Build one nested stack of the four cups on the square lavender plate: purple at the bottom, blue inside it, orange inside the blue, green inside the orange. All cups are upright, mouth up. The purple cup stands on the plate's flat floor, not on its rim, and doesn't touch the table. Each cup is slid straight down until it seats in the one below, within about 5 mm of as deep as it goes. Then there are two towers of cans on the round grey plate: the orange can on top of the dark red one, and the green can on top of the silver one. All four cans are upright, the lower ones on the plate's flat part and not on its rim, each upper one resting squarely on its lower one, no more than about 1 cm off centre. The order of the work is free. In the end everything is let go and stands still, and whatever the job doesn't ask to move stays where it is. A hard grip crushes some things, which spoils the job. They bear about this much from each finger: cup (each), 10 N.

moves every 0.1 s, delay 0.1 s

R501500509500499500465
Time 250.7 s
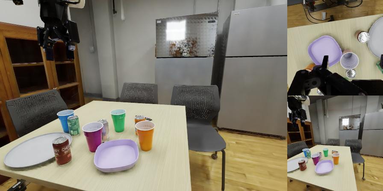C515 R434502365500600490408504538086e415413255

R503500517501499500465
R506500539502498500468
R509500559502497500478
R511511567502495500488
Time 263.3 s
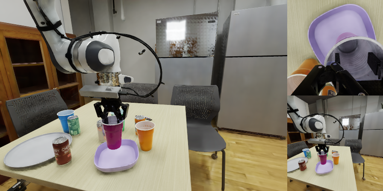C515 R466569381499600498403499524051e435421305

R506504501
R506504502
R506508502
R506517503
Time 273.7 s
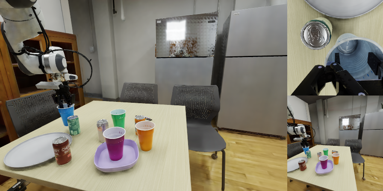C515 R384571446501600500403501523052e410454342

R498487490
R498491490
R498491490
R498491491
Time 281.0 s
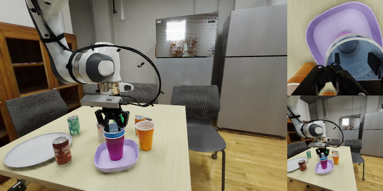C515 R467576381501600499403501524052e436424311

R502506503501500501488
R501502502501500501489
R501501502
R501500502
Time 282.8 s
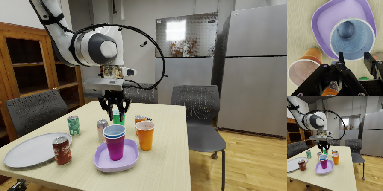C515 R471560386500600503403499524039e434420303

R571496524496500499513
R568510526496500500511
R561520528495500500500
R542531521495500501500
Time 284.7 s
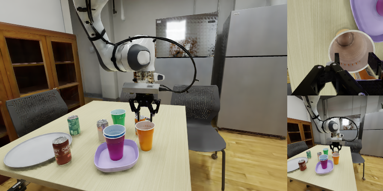C515 R499568397500600500403500524053e447432319

R498512500
R498519501
R499524501
R501525502
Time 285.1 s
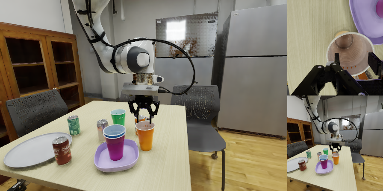C515 R498571397500600499403500523053e447434320

R501521503
R502518504
R502515504
R501514504
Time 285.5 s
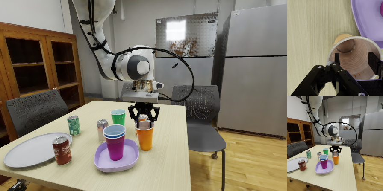C515 R498578396500600498403500523053e448437323

R501515504
R500515504
R500514503
R499513503
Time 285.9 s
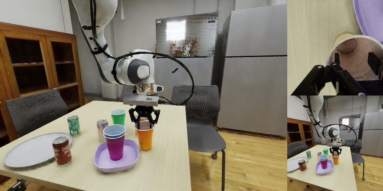C515 R499581397500600498403501523052e449439324

R498511501
R498510500
R498510500
R498509500
R498509500
R497508500
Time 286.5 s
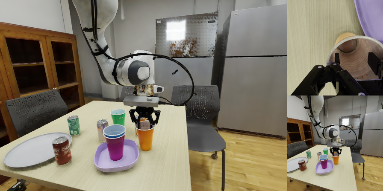C515 R499582397501600499403501523052e449439325

R497508500
R497507500
R497507500
R497507500
R500500500
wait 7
R500490500
R500480500
R499466500
R498453499
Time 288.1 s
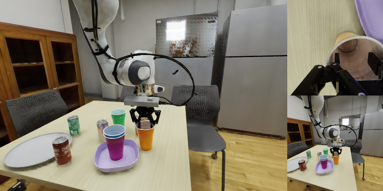C515 R500581398501600500403501524052e449439324

R497451497
R496454494
R496467492
R496479490
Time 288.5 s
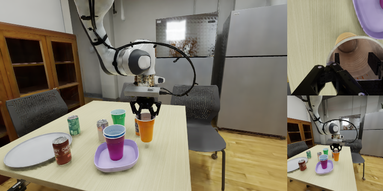C515 R500570400501600501403500524052e448435321

R496488489497499500500
R496492489497499500500
R496492489497499500500
R497491491
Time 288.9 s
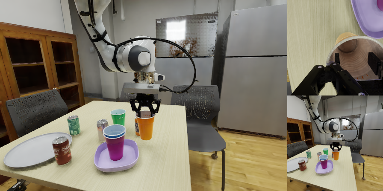C515 R500569399500600501403500524052e447434320

R498491493
R499493495
R500497497
hold
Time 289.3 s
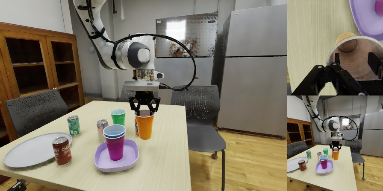C515 R499567397500600499403500523052e446432318

R501502500
R501502502
R501502503
R501502503
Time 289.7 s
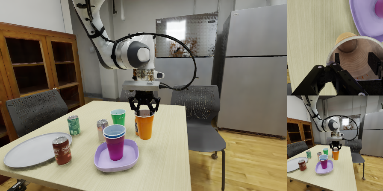C515 R499566397500600499403500523052e446431318

R501502503
R501502503
R501502503
R501502503
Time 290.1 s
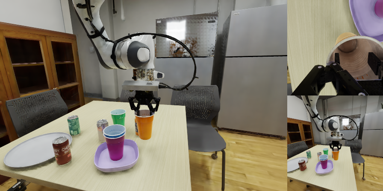C515 R499566397500600499403501523052e446431318

R501502502
R502502502
R502502502
R502502502
R502501503
R501501502
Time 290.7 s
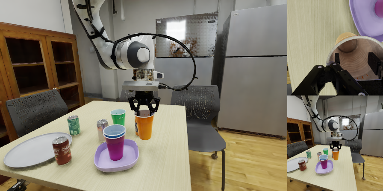C515 R499567397500600499403501523052e446432318

R501500502
hold
hold
hold
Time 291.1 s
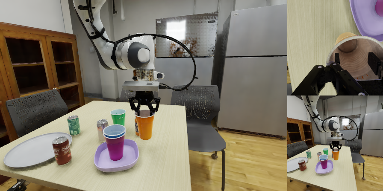C515 R499567397501600499403501523052e446432318

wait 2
R499491500
R499483500
R496460498
R493439494
R482422487
R473413480
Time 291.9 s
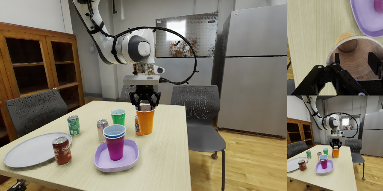C515 R500559399501600500403502523052e444429315

R455426469
R440443459
R429471450
R423491446500500502500
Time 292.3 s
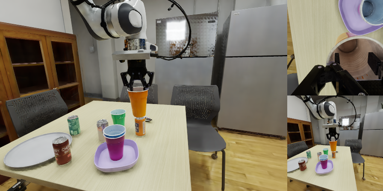C515 R490538396502600500403502523052e437420303

R432509451
R445519458
R466521470
R480519480
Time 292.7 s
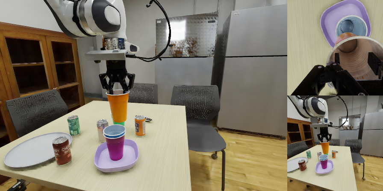C515 R472540385499600498403500523052e430415292

R490510488
R495503492
R496507496
R497514497
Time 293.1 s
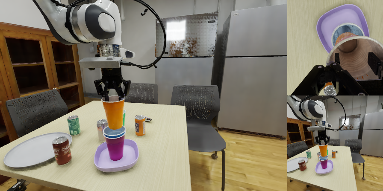C515 R469545382499600499403500523052e429415292

R497528497
R497542498
R498550499
R498554500
